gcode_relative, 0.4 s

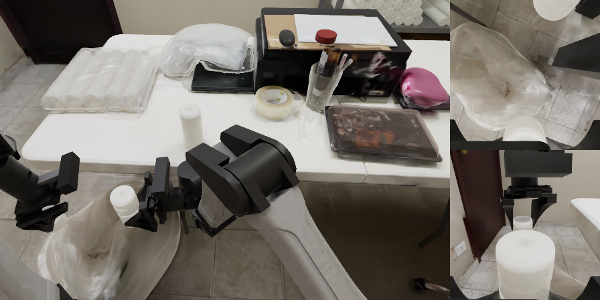R 275 236 -58, -14 99 -8, 99 14 -2, 51. L 243 423 -45, 6 -22 -97, -93 -37 3, 51. Camera -19 -16 514, 67 5 -74, 7 -100 -1

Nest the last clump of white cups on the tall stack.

T1 G91 G1 X0.0 Y0.0 Z0.0 A0.0 B0.0 C0.0 S48.2
T2 G91 G1 X18.7 Y-6.7 Z85.2 A0.2 B0.1 C-3.8 S47.0
